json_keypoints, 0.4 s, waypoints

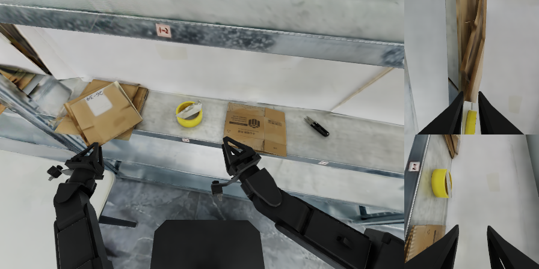R 438 -40 124, 86 52 -1, 0 1 100, 36. L 469 372 36, 99 -1 -16, 16 1 99, 19. Base. Camera 217 23 565, 49 1 -87, 0 -100 0
{"right": {"points": [335.0, -102.3, 124.7, 437.7, -40.7, 95.8, 438.0, -40.3, 151.9]}, "left": {"points": [350.2, 372.8, 55.2, 471.8, 372.3, 55.1, 465.5, 371.9, 16.6]}, "base": [0.0, 0.0, 0.000]}

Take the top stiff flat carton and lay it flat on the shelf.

{"right": {"points": [335.2, -102.3, 124.9, 437.9, -40.7, 96.1, 438.1, -40.3, 151.9]}, "left": {"points": [355.6, 376.0, 57.9, 475.8, 375.4, 50.4, 472.9, 375.4, 30.6]}}
